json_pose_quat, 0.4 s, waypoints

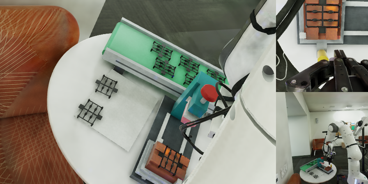R 266 -359 87, 13 8 -99, 78 -62 5, 3. Camera 0 197 702, 52 -50 -69, -30 -86 40
{"arm": {"position": [0.266, -0.359, 0.087], "rotation": [0.007, -0.897, -0.435, -0.077], "gripper": 0.003}}

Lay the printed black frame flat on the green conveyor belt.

{"arm": {"position": [0.287, -0.306, 0.106], "rotation": [0.003, -0.903, -0.428, -0.037], "gripper": 0.061}}
